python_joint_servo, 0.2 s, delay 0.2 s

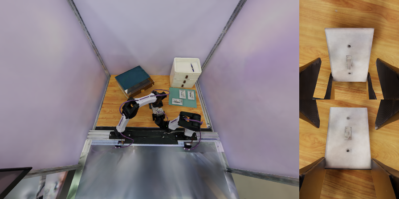R joints 73 99 22 45 53 26, 215 -40 26, 91 26 -32, 28 -96 1, 69. L joints -52 124 101 -60 -16 -65, 278 -23 47, 28 8 -96, 24 -97 -1, 85. Camera -158 25 954, 50 1 -86, 2 -100 0
right.servo_j([1.272, 1.728, 0.378, 0.785, 0.921, 0.459])
right.gripper.move(0.069)
left.servo_j([-0.907, 2.169, 1.761, -1.048, -0.276, -1.131])
left.gripper.move(0.085)

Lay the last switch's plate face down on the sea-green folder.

right.gripper.move(0.056)
left.servo_j([-0.909, 2.182, 1.729, -1.005, -0.288, -1.130])
